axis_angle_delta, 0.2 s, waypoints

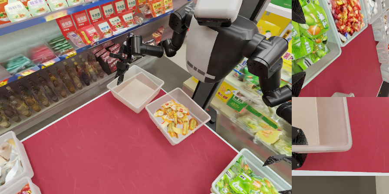R 390 -422 82, 61 24 -75, 17 -97 -18, 5. L 266 545 213, 70 -42 -58, -50 -86 1, 92. Camera 733 300 928, -40 -46 -79, -76 65 0

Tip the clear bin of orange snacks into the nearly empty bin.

right position: 0.0 0.0 -0.1; rotation: -0.43 0.69 -0.58 0.3; gripper: 0.0
